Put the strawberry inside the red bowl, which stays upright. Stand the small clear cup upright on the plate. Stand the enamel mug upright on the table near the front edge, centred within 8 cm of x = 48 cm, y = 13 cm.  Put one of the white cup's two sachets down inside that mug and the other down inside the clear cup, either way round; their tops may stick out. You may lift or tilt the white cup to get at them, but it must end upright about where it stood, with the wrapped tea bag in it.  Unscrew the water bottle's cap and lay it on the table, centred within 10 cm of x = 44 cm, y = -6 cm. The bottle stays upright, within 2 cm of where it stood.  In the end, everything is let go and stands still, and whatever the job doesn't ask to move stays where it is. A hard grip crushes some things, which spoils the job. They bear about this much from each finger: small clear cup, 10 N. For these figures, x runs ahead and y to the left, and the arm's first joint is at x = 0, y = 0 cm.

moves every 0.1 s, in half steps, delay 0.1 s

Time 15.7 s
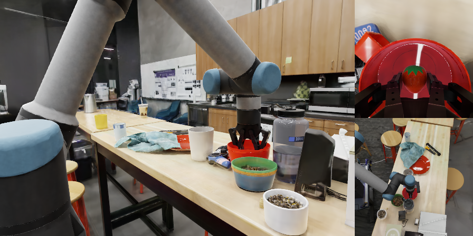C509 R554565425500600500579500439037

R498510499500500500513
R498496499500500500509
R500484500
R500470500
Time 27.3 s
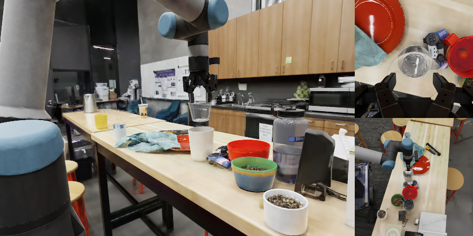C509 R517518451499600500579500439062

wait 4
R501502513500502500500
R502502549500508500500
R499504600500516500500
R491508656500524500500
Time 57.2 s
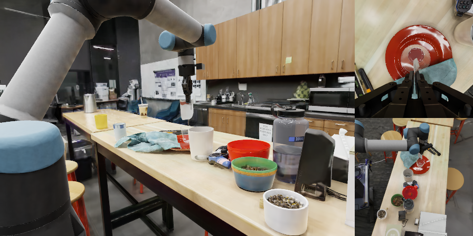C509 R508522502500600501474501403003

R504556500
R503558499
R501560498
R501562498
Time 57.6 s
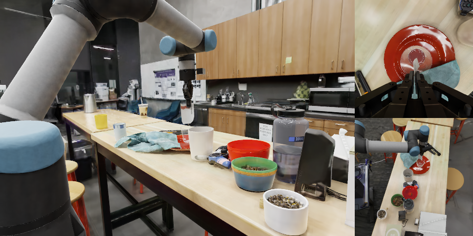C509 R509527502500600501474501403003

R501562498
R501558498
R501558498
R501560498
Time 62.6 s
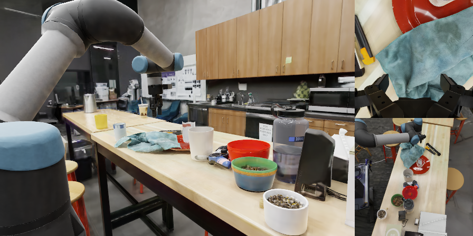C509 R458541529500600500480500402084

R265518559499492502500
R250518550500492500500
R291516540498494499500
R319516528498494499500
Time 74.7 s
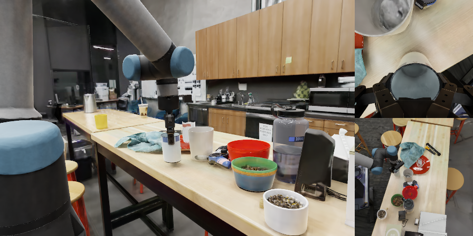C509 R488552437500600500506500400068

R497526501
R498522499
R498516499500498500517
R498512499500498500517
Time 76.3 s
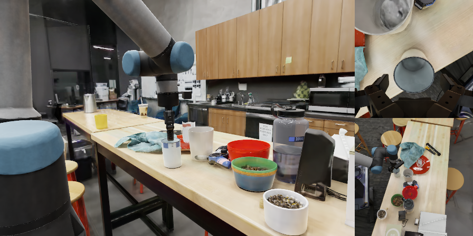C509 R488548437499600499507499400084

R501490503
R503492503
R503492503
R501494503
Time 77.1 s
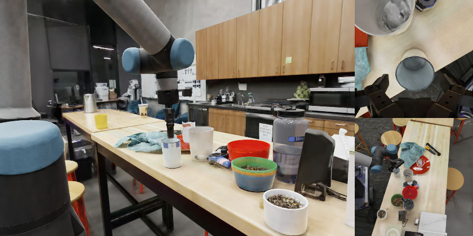C509 R488546437500600500507500400084

hold
R510498511498494499500
R539484540496482498500
R576468580493466497500
R611454618490448498500
R629448641488438497500
R629450643486436498500
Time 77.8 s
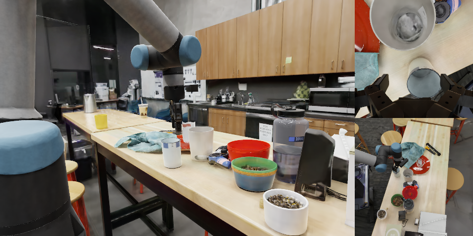C509 R498541448501600497522497402084

R606462620488446497500
R572478583492462499500
R543490550494476499500
R522498525496488500500
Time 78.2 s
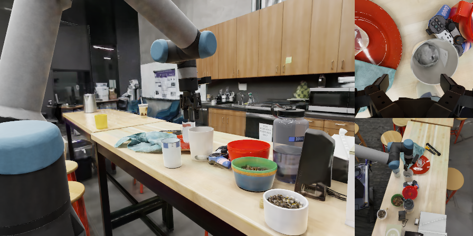C509 R510536461503600494541493409084

R510502511497494501500
R505504504
R501506503
R500506500
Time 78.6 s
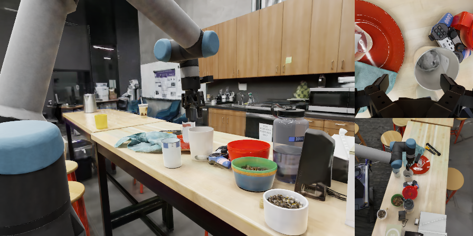C509 R511536463503600493543492410084

R500506500
hold
hold
hold
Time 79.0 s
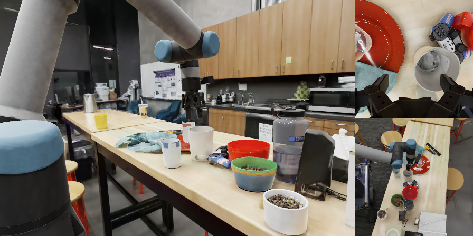C509 R511537463503600493544492410084

hold
hold
R497510497500494500460
R495522496500488500460
R494532493500484500460
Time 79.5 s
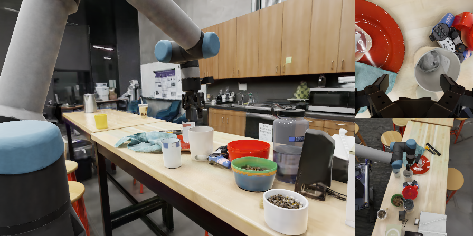C509 R511537463503600493545492411084

R494540493500486500490
R497546492500490500460
R499548493500494500471
R500540496500498500480
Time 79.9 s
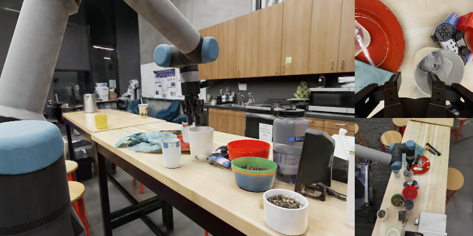C509 R511542462504600493549492413044

R500536496500498500480
R500532496500500500494
R502524496
R502518496
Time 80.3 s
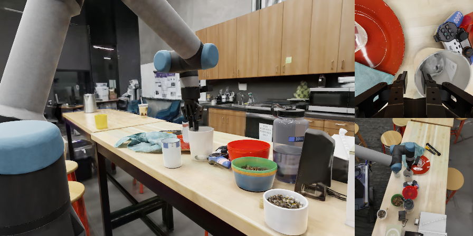C509 R510546462504600493550492414024

R502510496500500500475
R502502496500500500475
R501500498500500500475
hold
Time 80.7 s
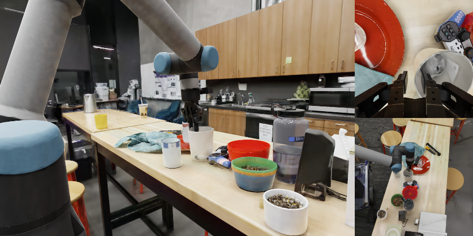C509 R511547462504600494550492414009

R501500498499500502491
hold
R500498500496500498500
R499494502493500497500
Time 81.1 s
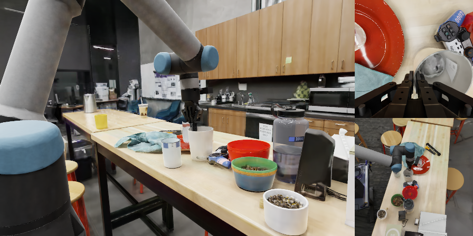C509 R510547461504600493550492414004

R495498511479500488496
R489502519465500480496
R486508527455500473496
R483510532449500468496
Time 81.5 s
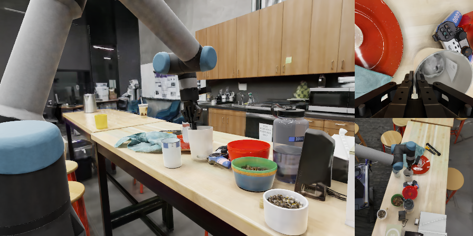C509 R510547463509598483549481415004

R481510533445500467496
R480510535441500465496
R485508528455500473496
R488504521470500480496
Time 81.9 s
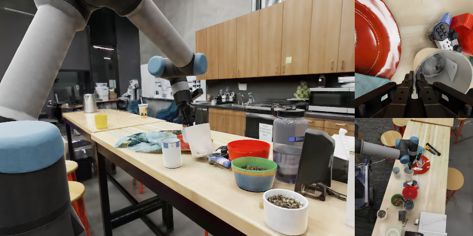C509 R508548466522589461545455422004

R493502515483498488496
R496500509492498494496
R503498497511500505496
R508494488527500514496
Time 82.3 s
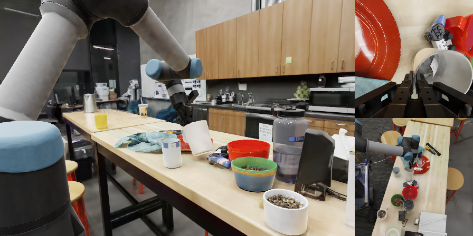C509 R507549468526585455543448426004

R512490479542500523496
R516486474549500528496
R514486478542500523496
R514484478542500523496
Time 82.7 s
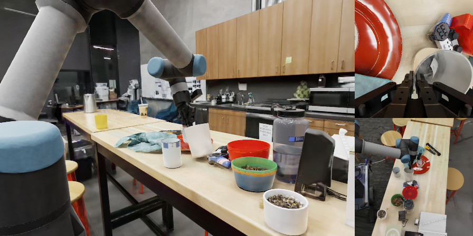C509 R508548465517594469547465419004

R513484480541500521496
R511484481538500519496
R510486483534500517496
R507490484530500516496
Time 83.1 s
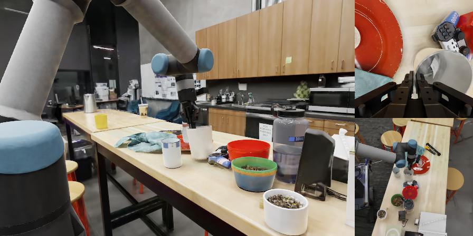C509 R510547463508598484549482415004

R506492487522500510496
R504492491515500507496
R502496495509500504496
R502500496
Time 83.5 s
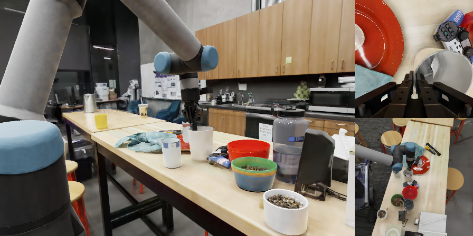C509 R511547462504600492550491414004

R501500498504500502528
R501502498503500499528
R501500498503500499528
R499500497501500498528
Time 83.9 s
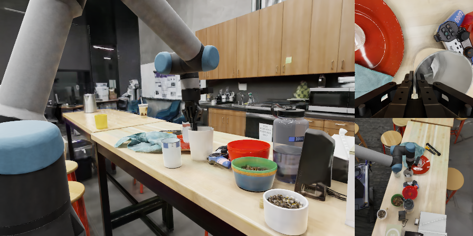C509 R511547462504600493550492414016

R498488499500500500515
R498476499
R497464501
R498454504
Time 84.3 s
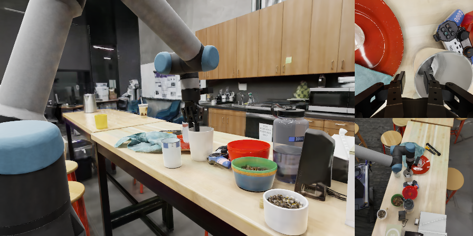C509 R511546461503600492550491414032

R498454504
R498462504
R500472504
R500480504
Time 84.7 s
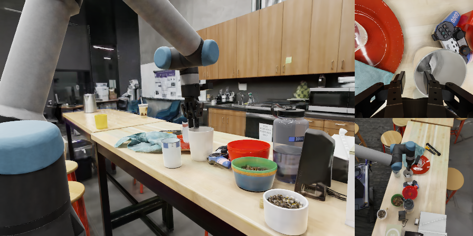C509 R510542461503600492550491414032

R500486504
R501490503
R499490502
R499492502
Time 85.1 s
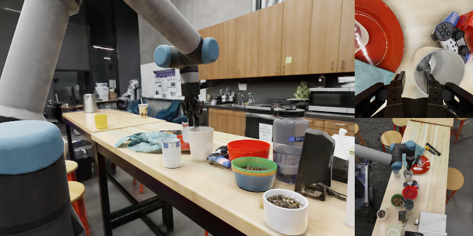C509 R510541462503600492550491414032

R499494502
hold
hold
hold
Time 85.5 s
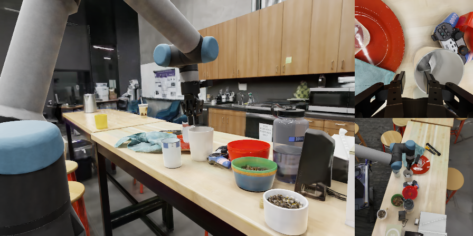C509 R510540462504600493550492414032

hold
hold
R500502500500500500484
R500502500500500500484
R500502500500500500484
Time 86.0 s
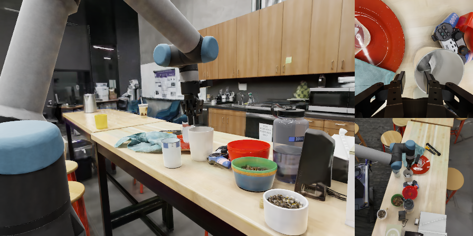C509 R510540462504600493550492414031

hold
hold
hold
hold
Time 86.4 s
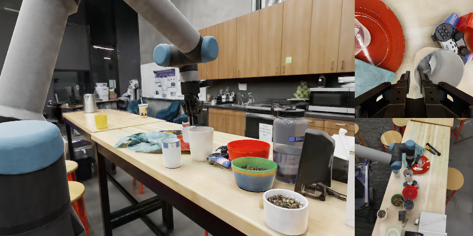C509 R510540462504600493550492414016

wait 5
R503502488506492505500
R508502477512484508500
R511500470517476512500
R516498464520472513500
R518496460522470514500
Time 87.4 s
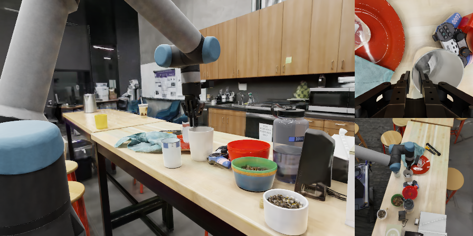C509 R511541459500600498556498417016

R518496460522470514500
R518506464517476510500
R518516471513484506500
R518524475507490503500
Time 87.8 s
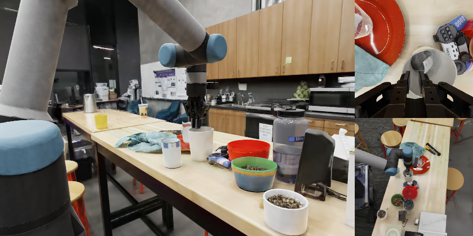C509 R513542455494600505565508424016

R518532480504496502500
R518534480
R516534483
R512538488
